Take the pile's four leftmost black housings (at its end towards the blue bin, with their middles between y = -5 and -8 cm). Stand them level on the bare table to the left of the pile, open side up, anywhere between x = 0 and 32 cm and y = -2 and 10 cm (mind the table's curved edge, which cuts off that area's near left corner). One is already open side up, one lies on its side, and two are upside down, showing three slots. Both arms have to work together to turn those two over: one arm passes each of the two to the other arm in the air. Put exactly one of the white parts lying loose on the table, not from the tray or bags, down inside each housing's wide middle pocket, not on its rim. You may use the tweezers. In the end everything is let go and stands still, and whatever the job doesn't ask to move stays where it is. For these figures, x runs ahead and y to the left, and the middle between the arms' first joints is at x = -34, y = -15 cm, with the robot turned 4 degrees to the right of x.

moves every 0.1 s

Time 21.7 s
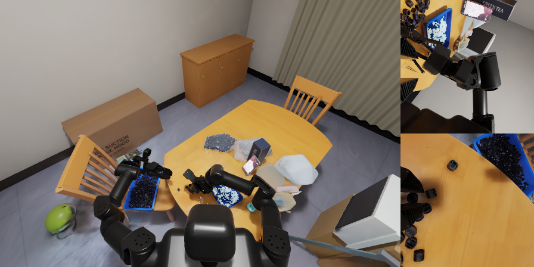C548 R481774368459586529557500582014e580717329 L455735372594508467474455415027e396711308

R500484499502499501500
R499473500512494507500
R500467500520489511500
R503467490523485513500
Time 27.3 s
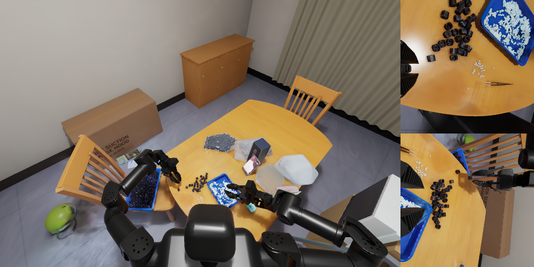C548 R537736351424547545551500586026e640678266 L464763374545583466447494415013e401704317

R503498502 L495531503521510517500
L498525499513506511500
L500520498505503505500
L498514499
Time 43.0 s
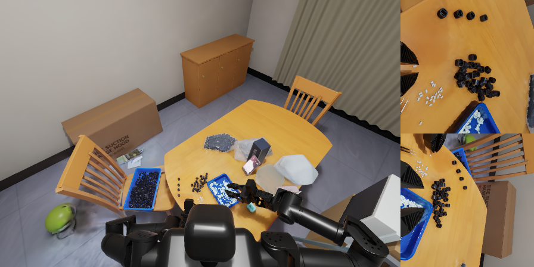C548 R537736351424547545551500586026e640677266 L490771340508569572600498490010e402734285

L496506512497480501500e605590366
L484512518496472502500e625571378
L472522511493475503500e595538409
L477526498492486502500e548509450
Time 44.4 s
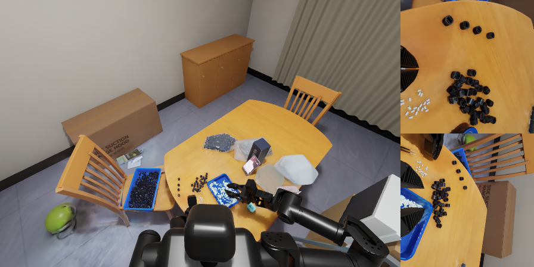C548 R537736351424547545551500586026e640677266 L488775345491571570599500513002e436755248

L499484500500509500500
L488479508502519500500
L479480514502528500500e453491524
L465486520503529502500e432477527
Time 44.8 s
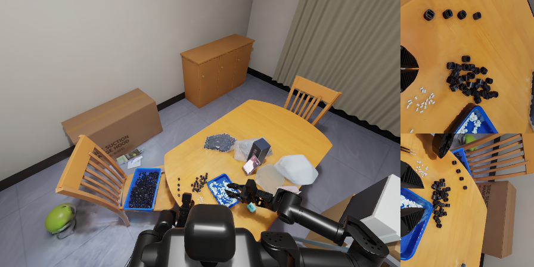C548 R537736351424547545551500586026e640677266 L484770346516572568598498479002e423752254

L463492521503529501500
L466497518503524502500
L472499514502520502500e442452510
L484500507501511502500e467470506
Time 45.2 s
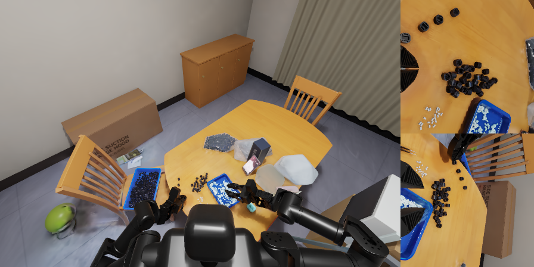C548 R537736351424547545551500586026e640677266 L473769352537570561585499448002e398737260

L493500503500502502500
hold
L501498501
hold
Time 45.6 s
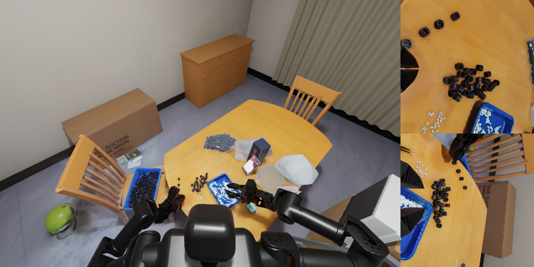C548 R537736351424547545551500586026e640677266 L472769352537571560585500447002e396735261

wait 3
L494502506
L487504513
L483505514
L485504512
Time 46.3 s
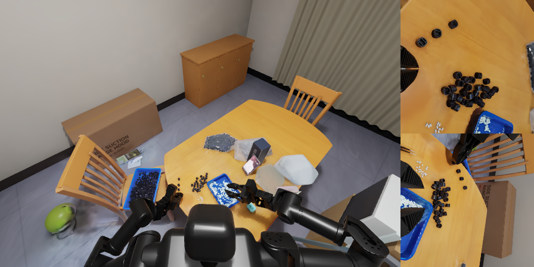C548 R537736351424547545551500586026e640677266 L468770357538571560585500447002e394733261

L488503509
L491503507
L495503503
L498503501
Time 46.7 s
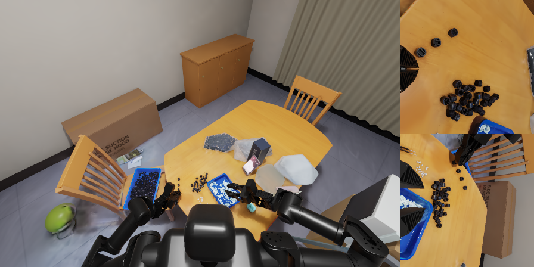C548 R537736351424547545551500586026e640677266 L465771359537571560585500447002e393731262

L499503500500499500508
L499503499500499500508
L500502499500500500507
hold
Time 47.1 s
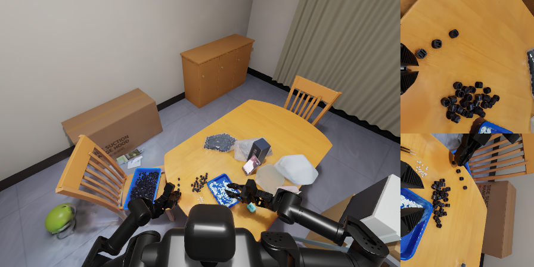C548 R537736351424547545551500586026e640677266 L465772359537570561585500448007e393731261

hold
hold
hold
L504494498500505500500
L509488497500510500500
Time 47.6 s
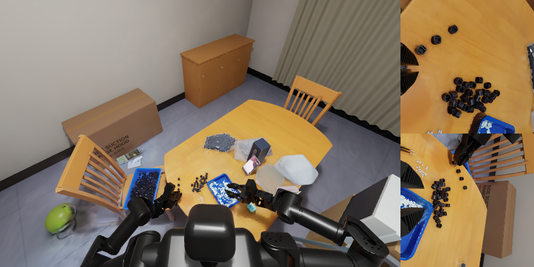C548 R537736351424547545551500586026e640677266 L467771358540571558583500443008e391729263

L517489498500521500500
L525493496500530500500
L525497496501532502500
L527500494501532501500
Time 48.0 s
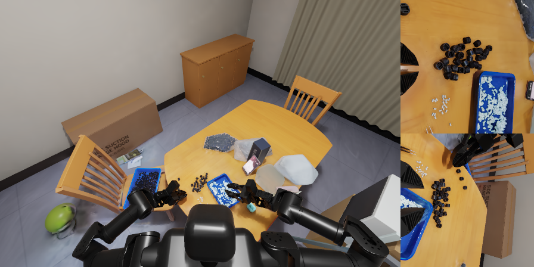C548 R537736351424547545551500586026e640677266 L477768355561570536551500414008e385720274

L527500494501533500500
L527500494500533500500
L528500496500532501500
L530499496501532500500
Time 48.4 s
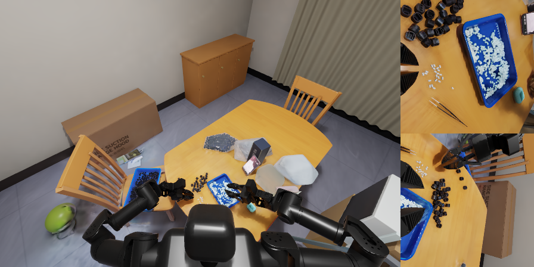C548 R537736351424547545551500586026e640677266 L489768351571571502503499400008e390720288

L529499496501533500500
L528501497500533500500
L528503497500533500500
L527506497501532500500
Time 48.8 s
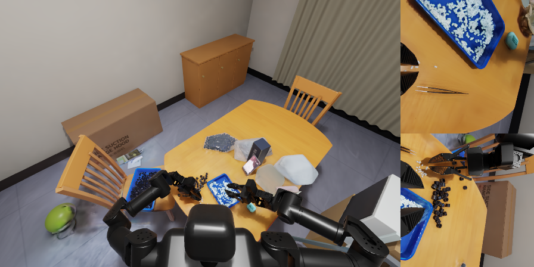C548 R537736351424547545551500586026e640677266 L501769348563570468455500411008e403725304

L523509499501528500500
L520511499500525500500
L511507501500514500500
L504502503
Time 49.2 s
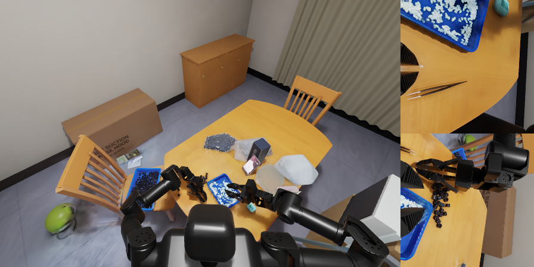C548 R537736351424547545551500586026e640677266 L507772347552570451431500427008e416727315

L499500503
hold
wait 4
L507501494504501504500
L514504487508503508500
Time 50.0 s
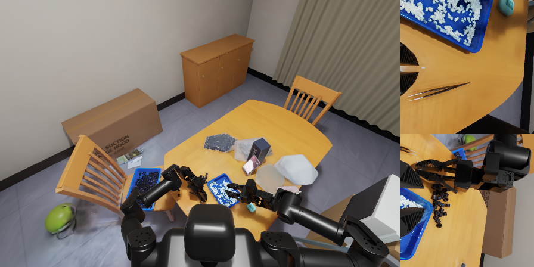C548 R537736351424547545551500586026e640677266 L508773347548575454431500428008e416727315

L518502484509505508500
L516502485508504507500
L509503492504502504500
L503505496e499494504
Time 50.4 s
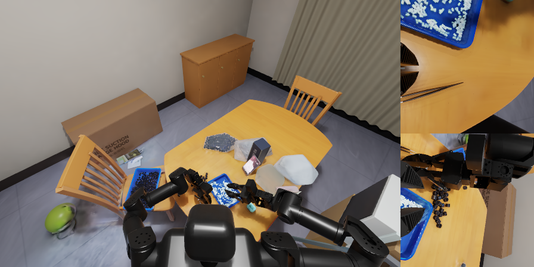C548 R537736351424547545551500586026e640677266 L514775342540582459428500431008e418726318

L499506501e497494503
L498505501
L499503500500500500495
L500501500500500500495
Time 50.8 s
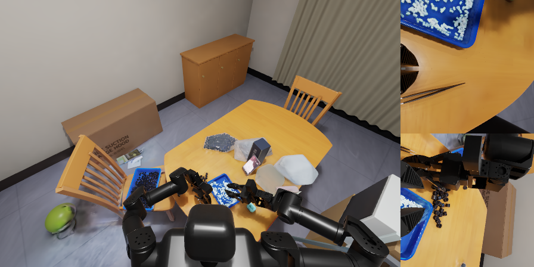C548 R537736351424547545551500586026e640677266 L513776342539582459427500431004e418725318

L499501500500499500495
hold
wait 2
L500501500500500500509
L498490500499495499500
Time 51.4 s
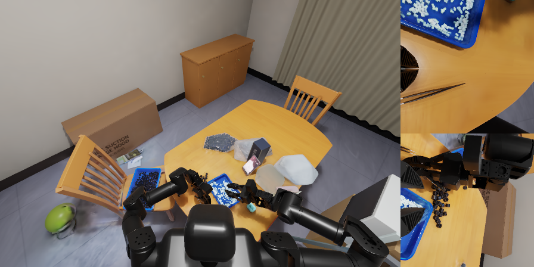C548 R537736351424547545551500586026e640677266 L513775342540582459429500430002e416725317

L496479501499491498500
L478479509500481496500
L462484514500472495500
L450493515498468495500
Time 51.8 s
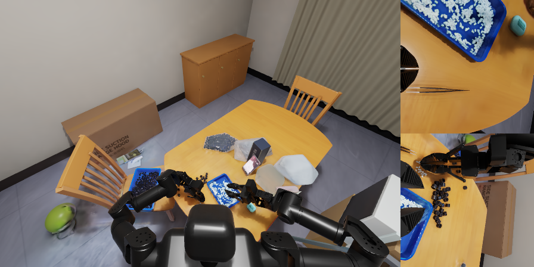C548 R537736351424547545551500586026e640677266 L502769347556579474455502410002e403722307

L452496514499469494500
L449500514499469495500
L450499514498469495500
L453500513498471496500
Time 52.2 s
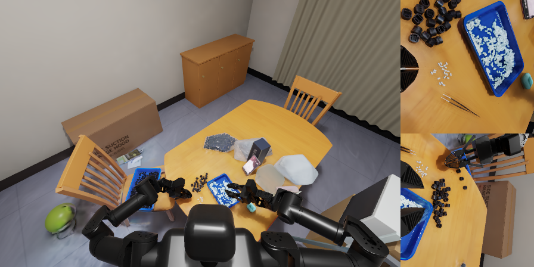C548 R537736351424547545551500586026e640677266 L482768353568573502501502400002e386714288

L457501512499474497500
L467502508499481497500
L476502506499486498500
L488502503499492499500e496494491
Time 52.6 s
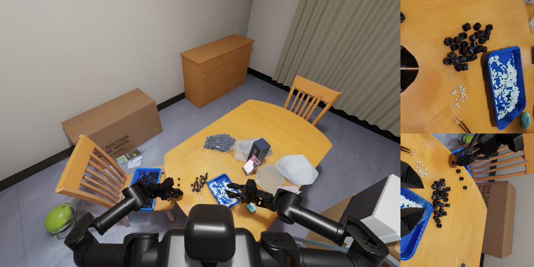C548 R537736351424547545551500586026e640677266 L469769357568571519527500404002e380705278

L497500501
L502499500
L502498500
L502498500
L502498500
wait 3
L496501510500499500500
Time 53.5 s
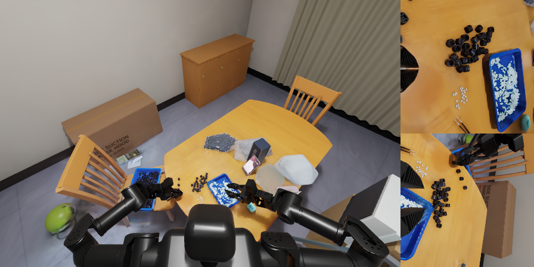C548 R537736351424547545551500586026e640677266 L469769357568571520528500404002e380706278

L492503519500498500500
L490504522501497500500
L491504519500497500500
L493503514
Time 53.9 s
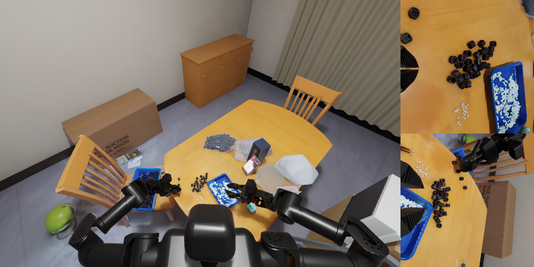C548 R537736351424547545551500586026e640677266 L465771365567571522531500405002e382710280

L495502511500498500500
L497503506
L498504502
L499503501500500500514
